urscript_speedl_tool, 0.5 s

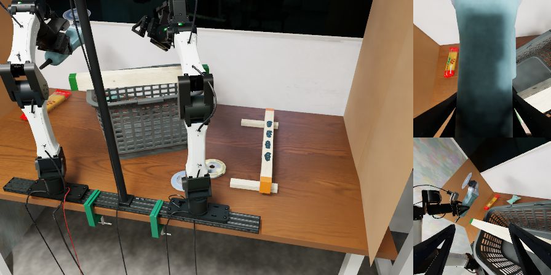R -215 374 1187, -80 23 56, 56 63 54, 86. L -531 450 1230, 10 76 65, 97 9 -24, 56. Camera 853, 0 56 83, 100 -1 0

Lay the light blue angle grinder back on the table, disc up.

speedl(in_tool([0.015, -0.004, 0.007, -0.06, -0.17, -0.58]), a=5) # right
rq_move(18) # right
speedl(in_tool([-0.174, -0.113, 0.141, 0.07, -0.30, -0.19]), a=5) # left
rq_move(214) # left
